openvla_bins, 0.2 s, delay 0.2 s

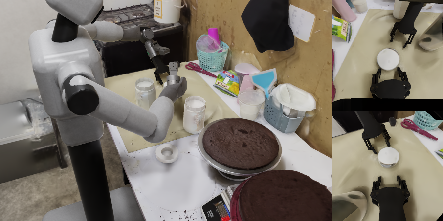R 29 -72 1582, 0 13 99, 100 -2 1, 60. L 1 -159 1681, 41 91 -3, -82 35 -45, 61. Camera 930, 0 -79 -61

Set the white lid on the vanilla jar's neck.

128 127 129 128 128 127 210 128 132 124 130 132 132 211
